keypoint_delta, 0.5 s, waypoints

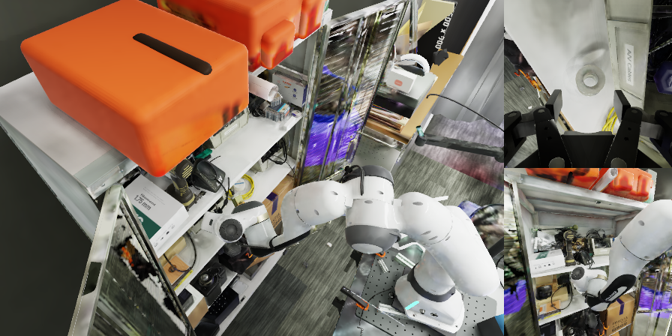R -114 1146 682, -15 82 56, -47 -55 69, 62. Camera 1215, 0 76 65, 100 0 0

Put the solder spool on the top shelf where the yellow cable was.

R489541529503502498496497503
